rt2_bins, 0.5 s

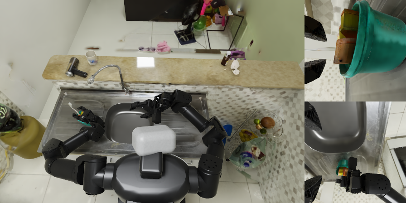R 432 124 324, 0 76 -65, 6 65 76, 92. L 505 558 209, 48 80 -36, -87 49 -8, 39. Camera -172 -10 1349, 57 2 -82, 4 -100 0

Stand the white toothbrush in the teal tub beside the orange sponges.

0 128 128 128 128 128 128 0 127 127 129 128 129 128 146
